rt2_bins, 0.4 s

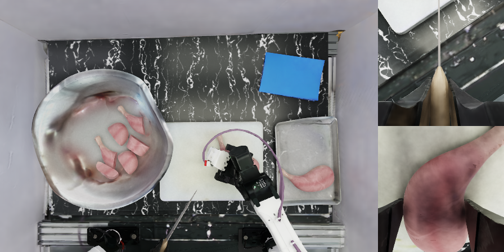R 295 -165 29, 11 26 -96, 93 -37 0, 78. L 26 92 105, 65 -42 -64, -54 -84 0, 20. Camera 455 0 852, -2 1 -100, 0 -100 -1

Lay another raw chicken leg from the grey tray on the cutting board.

0 128 128 128 129 128 129 146 128 128 128 128 128 128 255
